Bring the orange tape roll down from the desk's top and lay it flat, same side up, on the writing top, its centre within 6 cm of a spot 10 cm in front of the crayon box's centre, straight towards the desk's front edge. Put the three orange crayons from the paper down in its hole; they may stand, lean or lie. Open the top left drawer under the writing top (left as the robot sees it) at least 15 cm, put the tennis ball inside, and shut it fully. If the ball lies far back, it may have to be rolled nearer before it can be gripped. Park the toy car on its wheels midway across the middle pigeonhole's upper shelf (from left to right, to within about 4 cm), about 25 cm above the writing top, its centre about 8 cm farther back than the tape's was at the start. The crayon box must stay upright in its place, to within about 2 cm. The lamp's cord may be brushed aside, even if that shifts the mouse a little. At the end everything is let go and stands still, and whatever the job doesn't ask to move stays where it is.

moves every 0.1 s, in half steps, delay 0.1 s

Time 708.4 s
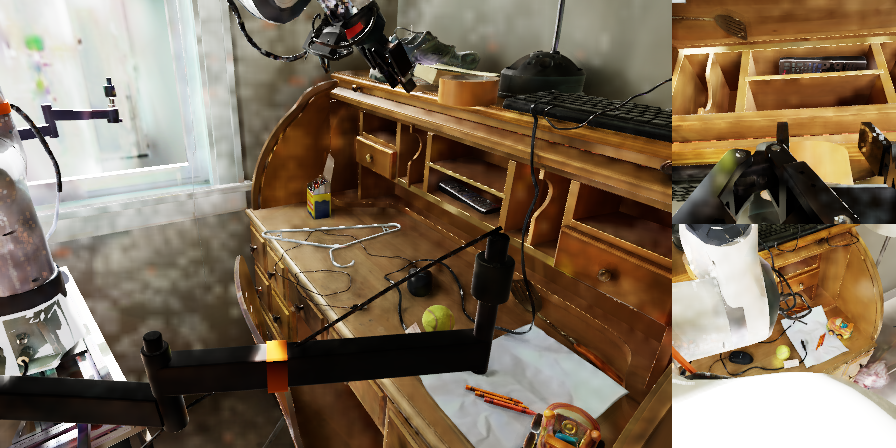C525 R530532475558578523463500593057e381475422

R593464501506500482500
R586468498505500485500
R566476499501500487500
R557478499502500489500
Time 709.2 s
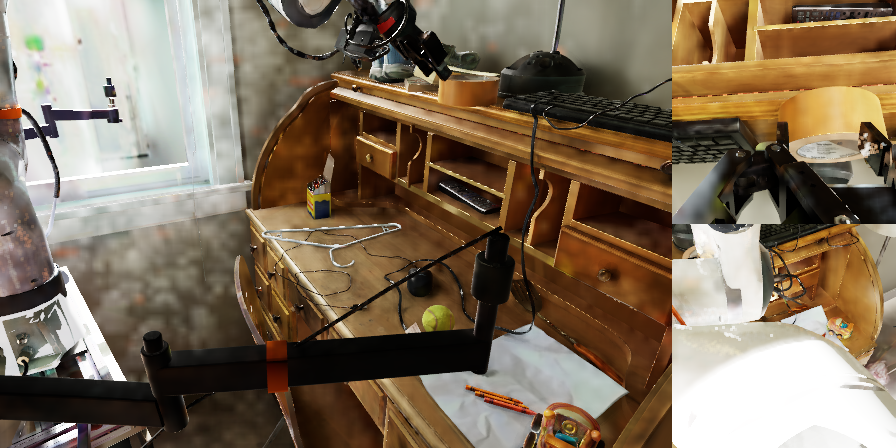C525 R546527476566570525465499594057e390479427

R536484498501498494500
R534484498501498494500
R533484499501498494500
R531486499501498494500
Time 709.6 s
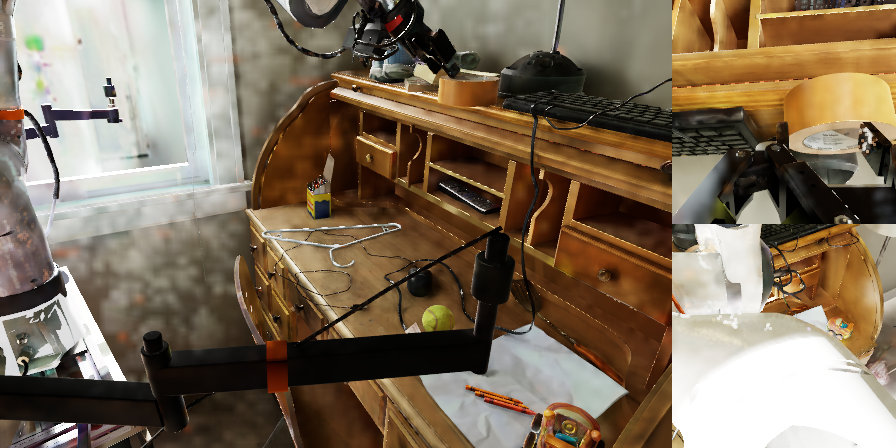C525 R549525475568569525465499594057e393480428

R524488498501498494500
R520490497
R516492498
R512492497
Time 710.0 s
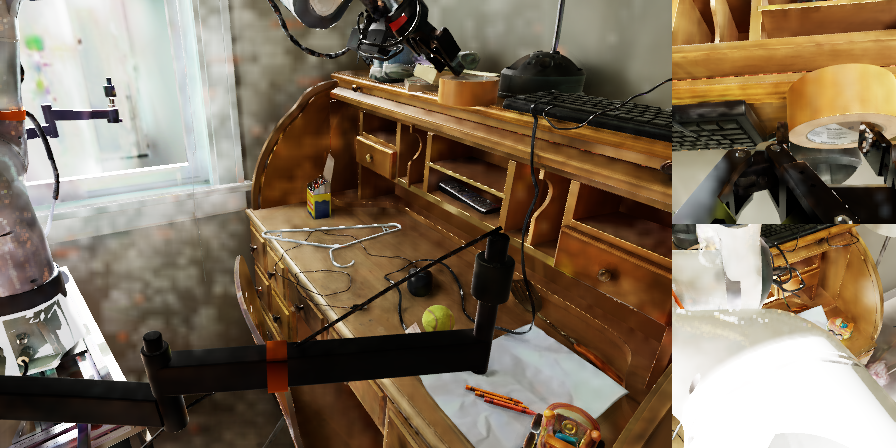C525 R551525475569568525466499594057e394480428

R512492497
R512492497
R510494498
R506496501
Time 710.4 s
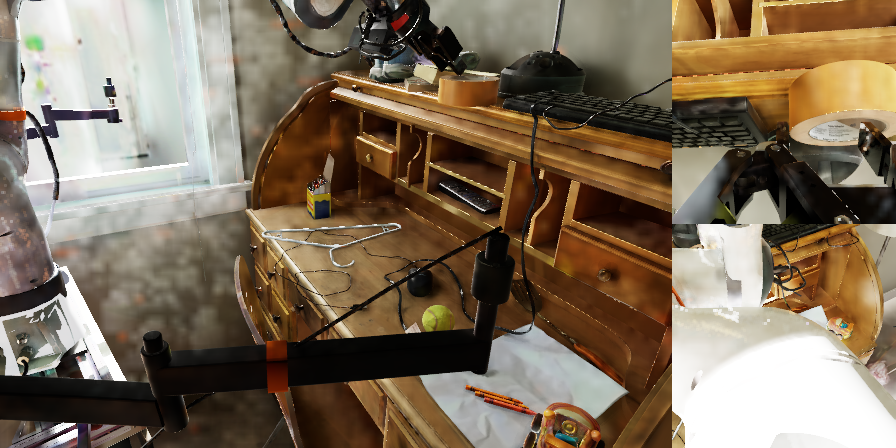C525 R552524475569567526465500594057e394481428

R503498503
hold
hold
hold
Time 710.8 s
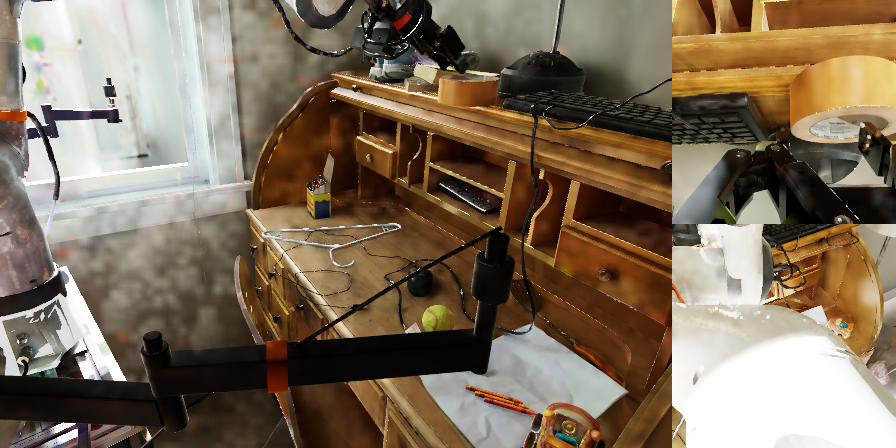C525 R553524475570567526465500594057e395481428

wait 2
R528502504
R558504511
R560504511
R565512514
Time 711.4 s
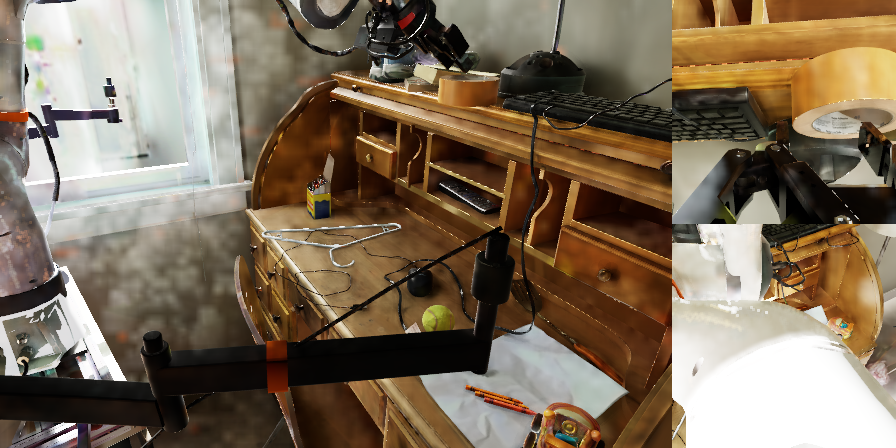C525 R556523476570566526465500594057e397482429

R563516516
R557522517
R553526516
R543534517
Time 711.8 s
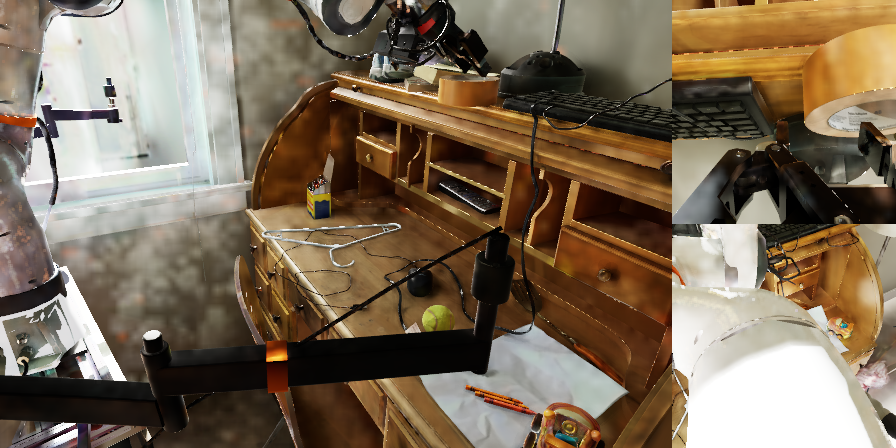C525 R565526477571566526465500594057e405487432

R535540516
R528542516
R524542515
R517528510
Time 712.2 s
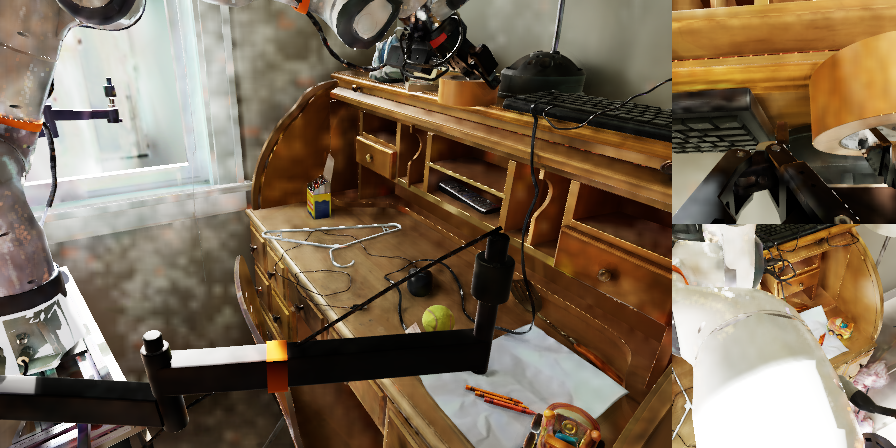C525 R570532479570566526465500594057e411492434

R510514508
R506502507
R501496506
R499496504500500500460
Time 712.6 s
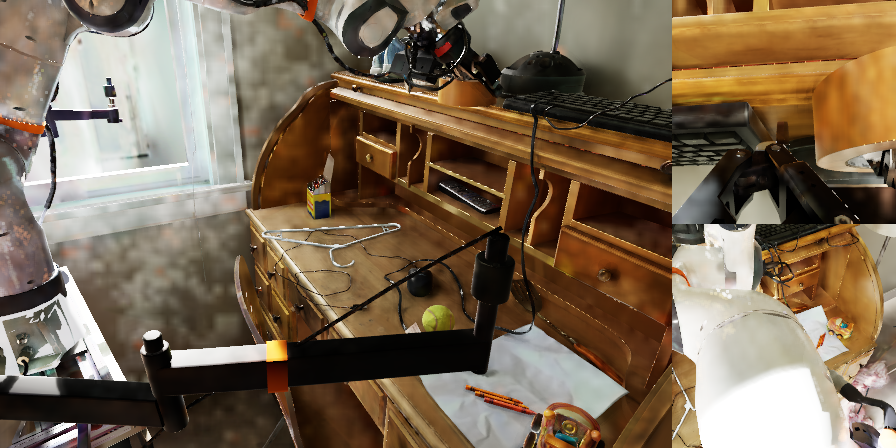C525 R572535479570567526465500594057e413494435

R499498504500500500460
R499500502499500502460
R499502502499500502460
R498504500499500502468
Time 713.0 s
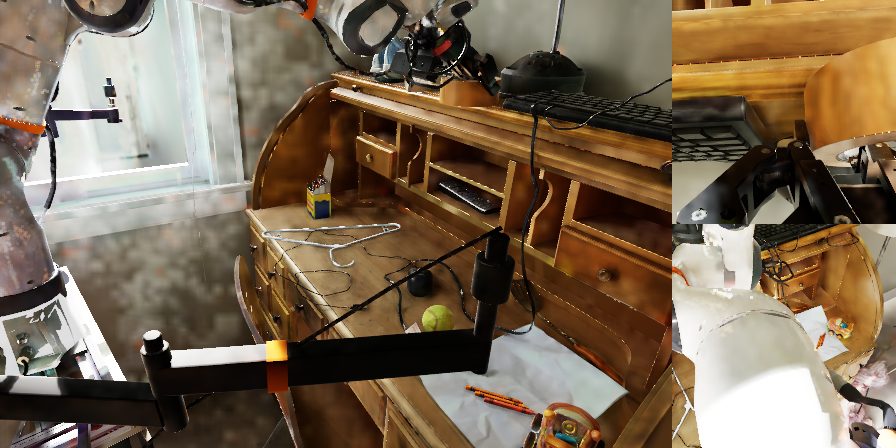C525 R572534480570566526465500594031e413494435

R498506499499500502472
R498506499499500502472
R498506499499500502472
R498506499
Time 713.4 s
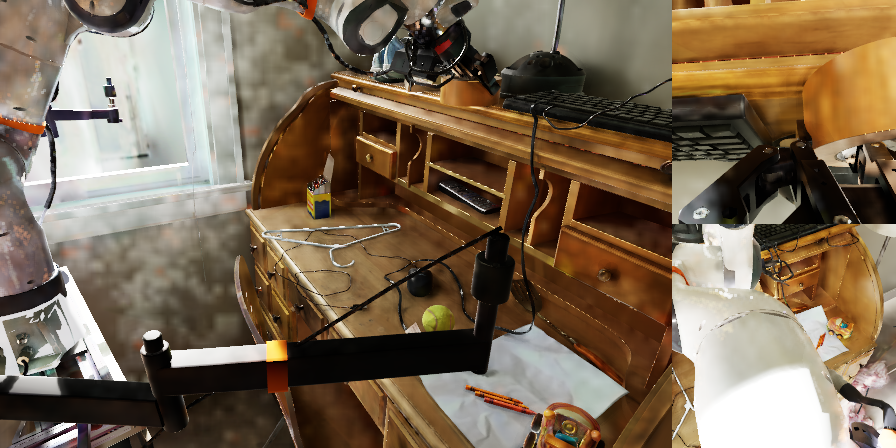C525 R572534480570566526465500594029e413494435

R498506499
R498506499
R498506499
R491488496
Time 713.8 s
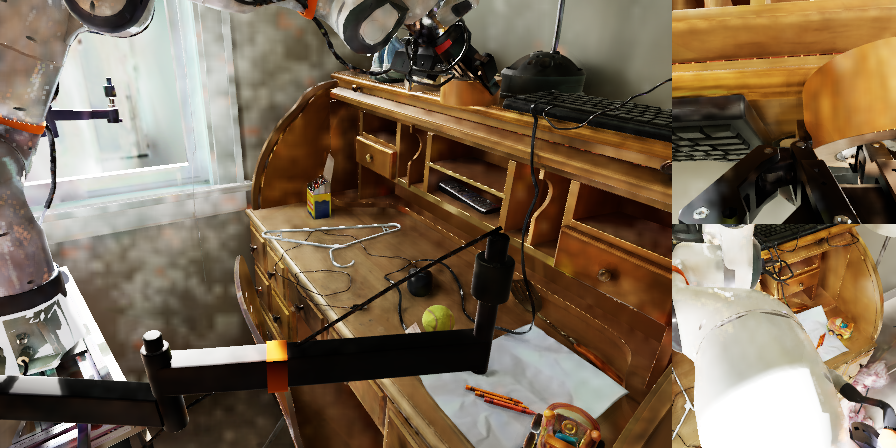C525 R572534480570567526465500594029e413494435

R484470493
R467462491
R450456489
R425460485
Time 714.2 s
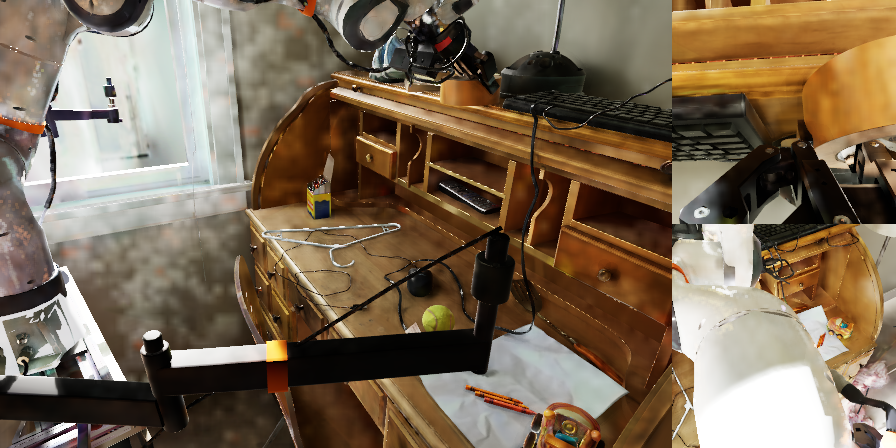C525 R571533480569568526464500593028e412493434

R399466483
R380468479
R396468479503504495490
R391472482505504495490
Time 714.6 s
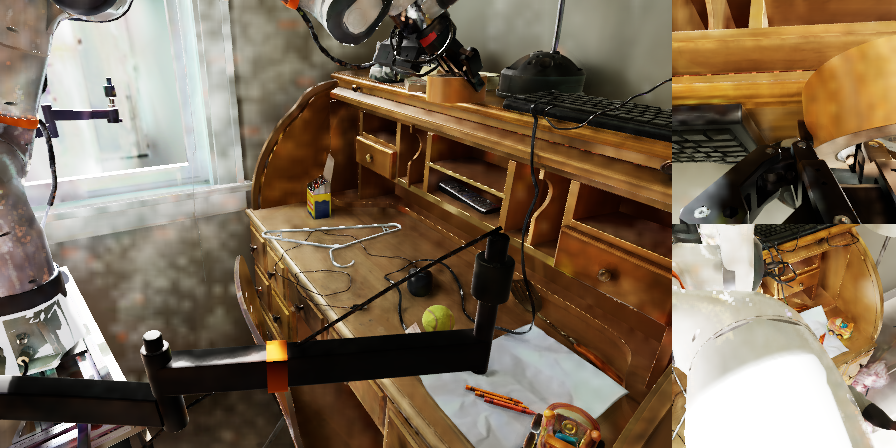C525 R562532478567569526463501593028e405488433

R387476483504504493490
R380480487504504493490
R399478489506504492490
R398484501506502492490
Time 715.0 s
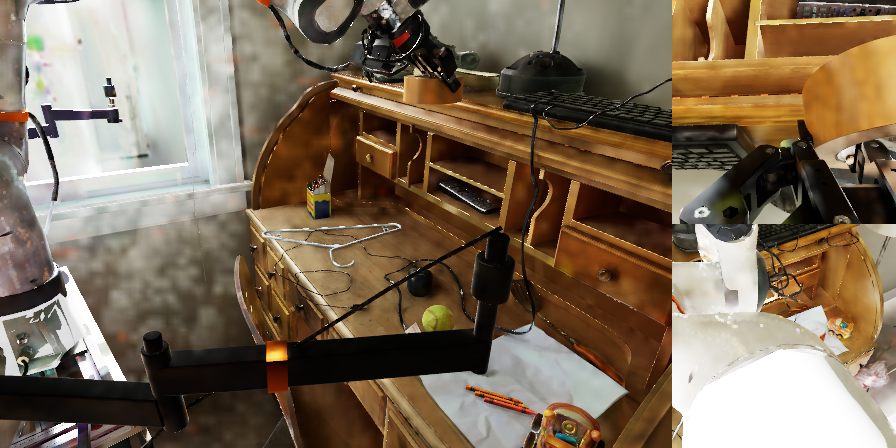C525 R550532477567570525463502593028e395481429

R396490514506500492490
R400494519506500492490
R402502535507496494490
R408508546507494494490
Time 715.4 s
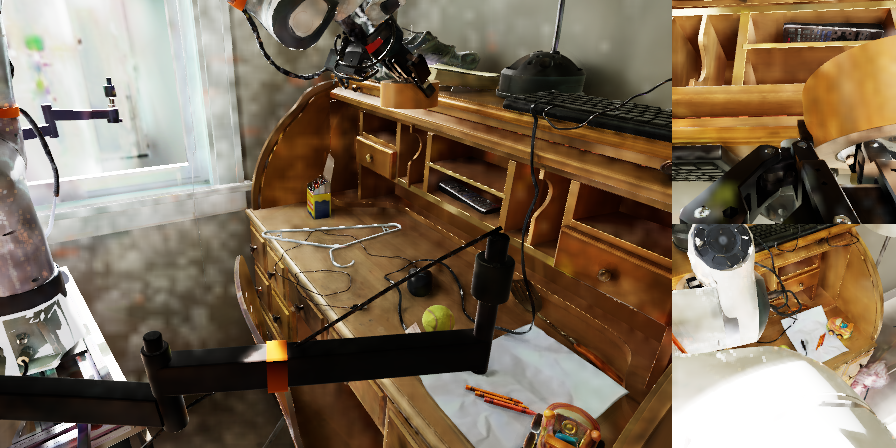C525 R539536479566571526462502593028e388478426

R412512556506494492490
R430502545506496492490
R433502549506496492490
R434502552506496492490
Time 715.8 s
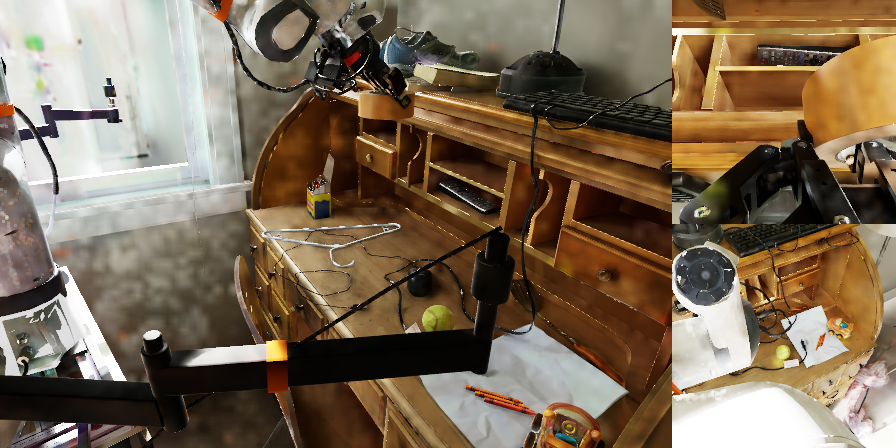C525 R529542487564572528458502591028e383476425

R432506559506494492490
R442498551508496492490
R441500553508494492490
R439500553508494492490
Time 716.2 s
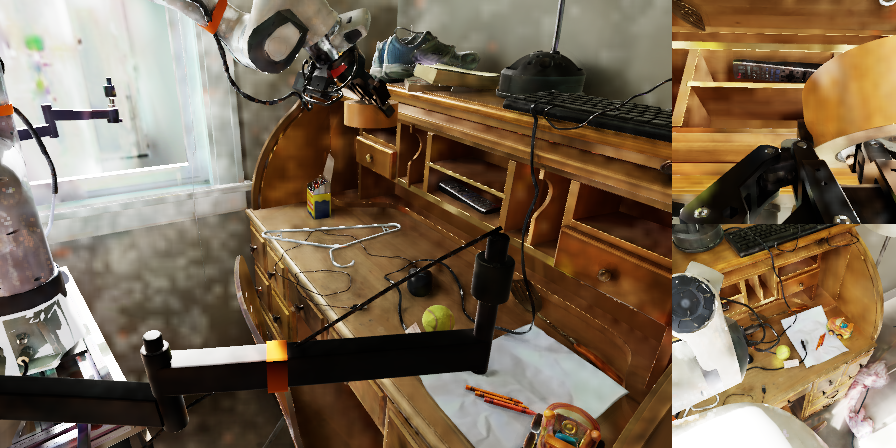C525 R522548495562573530455502589028e382476426

R434506561506494492490
R442498551508496492490
R441500555508496492490
R441502557508494492490
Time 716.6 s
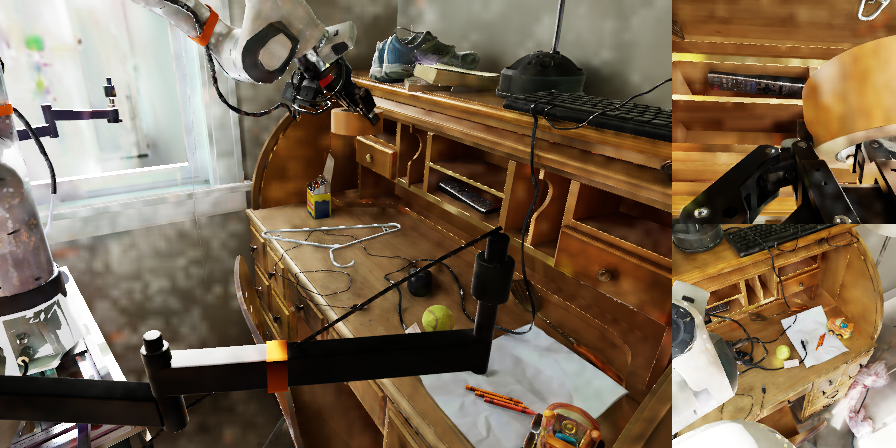C525 R515554502560573531452502588028e382476427

R437508564509492494490
R447500556509494494490
R448504559511494493490
R449508563511494493490
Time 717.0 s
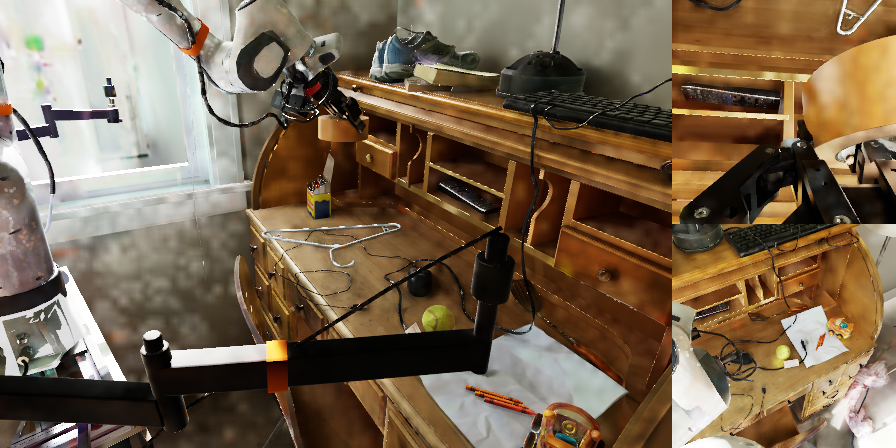C525 R508559509559574533449503586028e381476428

R443514573511492493490
R451508563511494493490
R450510567511492495490
R450512567511492495490
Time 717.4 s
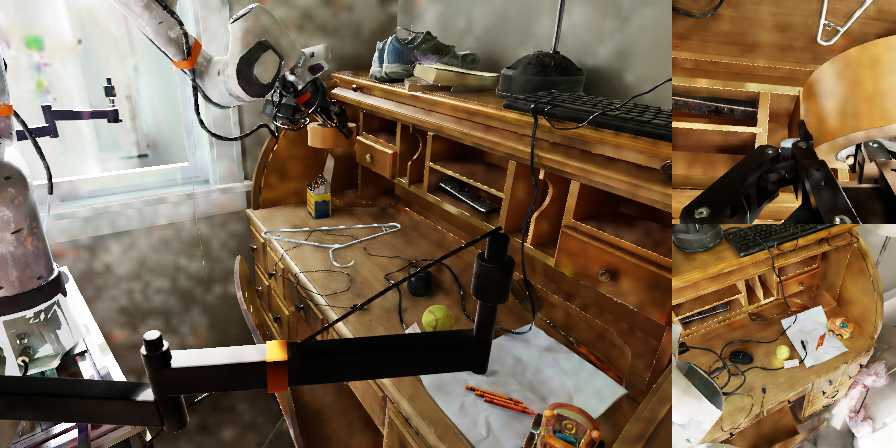C525 R501566518557574534446504584028e383477431

R447518572511492495490
R455510562511492495490
R456514566512492497490
R457516570512492497490
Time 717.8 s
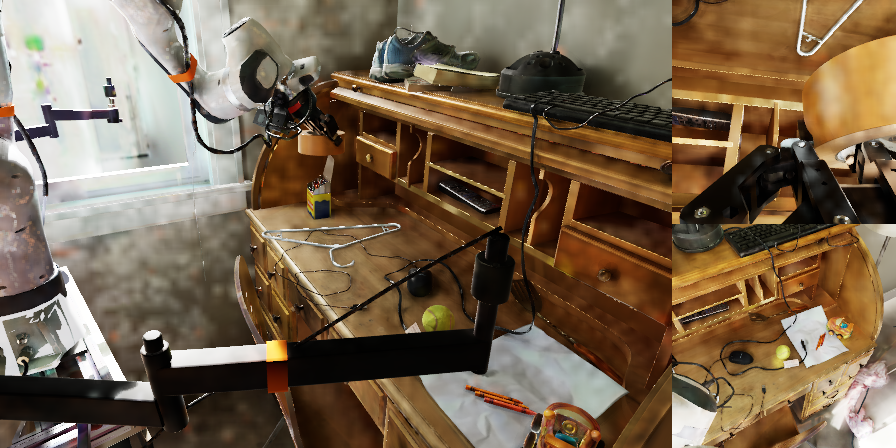C525 R495572525556575535443504582028e384478434

R452522577512490497490
R463512568512492497490
R464516574512492497490
R465518578512490497490
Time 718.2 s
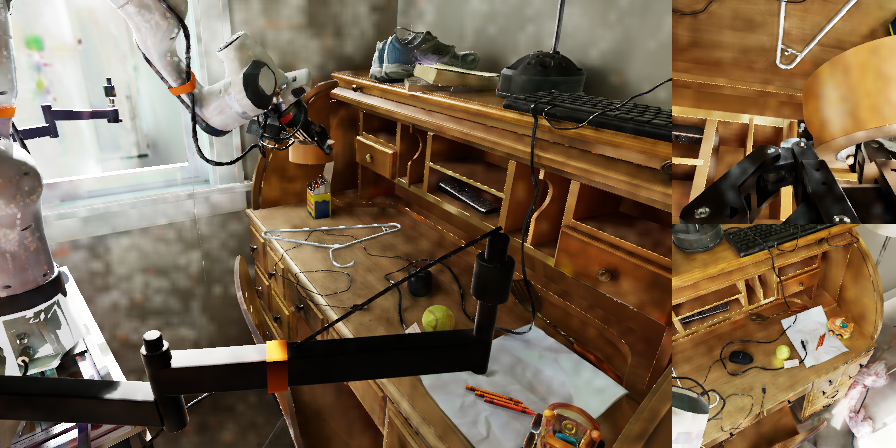C525 R488580532554576537440505580028e386480439

R460526585512490499490
R466516574512490499490
R466522576512490499490
R467524578514490499490
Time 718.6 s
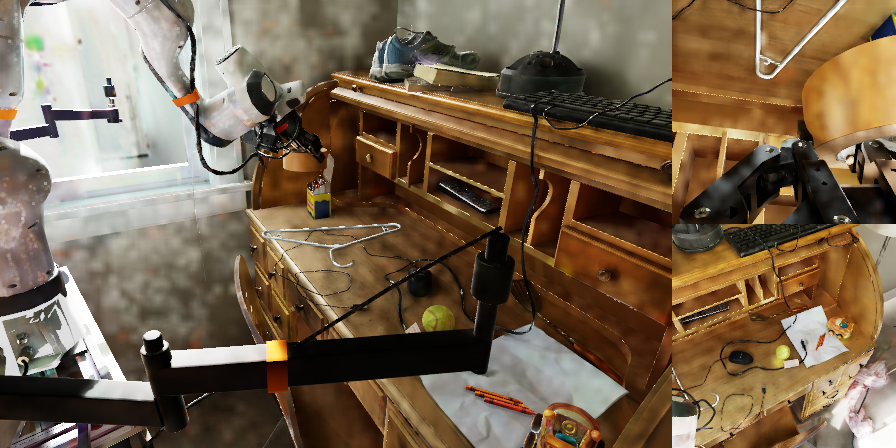C525 R484587540553576538437505578028e387483446

R464532582512488499490
R468522573513490501490
R467526578513490501490
R469530579513488501490
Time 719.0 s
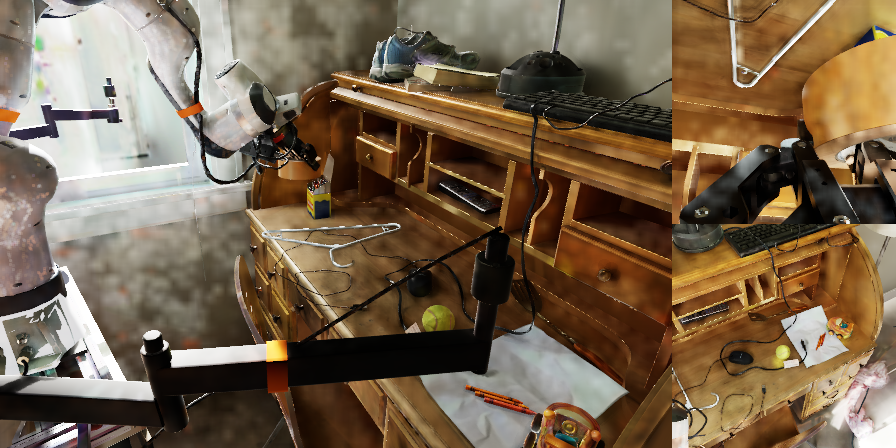C525 R480595547551576539434505575028e388487453

R466536584513488501490
R470526573513490501490
R468530575513490503490
R469532577513490503490
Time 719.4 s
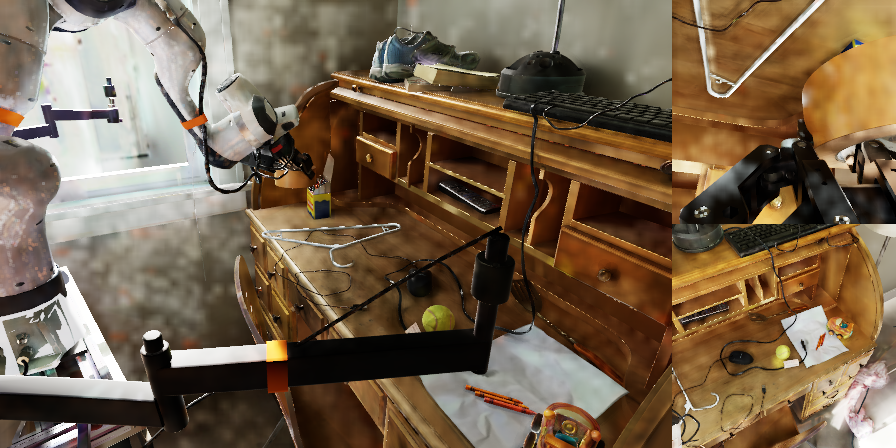C525 R476604555549577541431506572028e388493462

R466538582513490503490
R468526573515492503490
R468534573515492505490
R469542571514492505490
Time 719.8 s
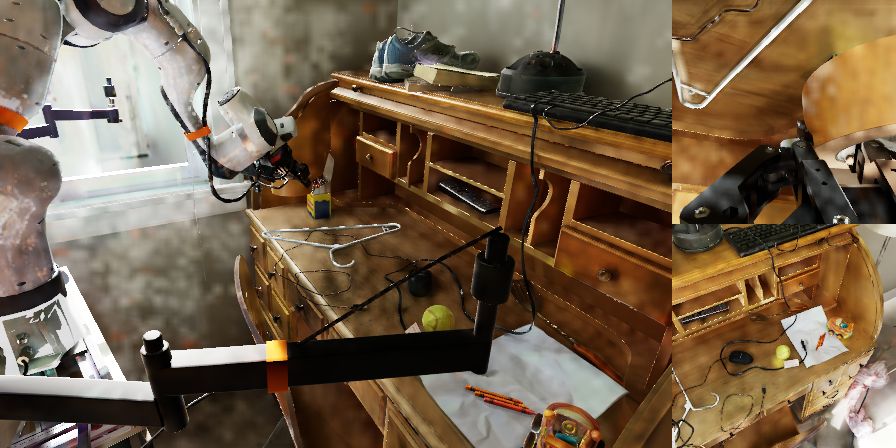C525 R473612561547577543428506569028e389498468

R473552568514492505490
R477538561514492505490
R478544555515494505490
R479546550515496503490
